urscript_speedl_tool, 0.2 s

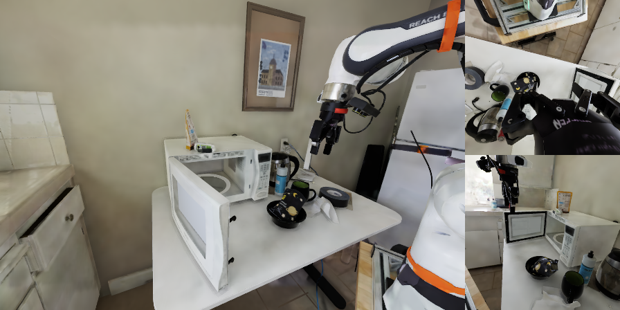R 296 161 563, -15 99 -8, -78 -17 -60, 88. Camera 544, 1 29 96, 100 -3 0

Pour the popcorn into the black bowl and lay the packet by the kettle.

speedl(in_tool([-0.054, -0.027, 0.074, 0.10, 0.28, -0.59]), a=5)
rq_move(0)
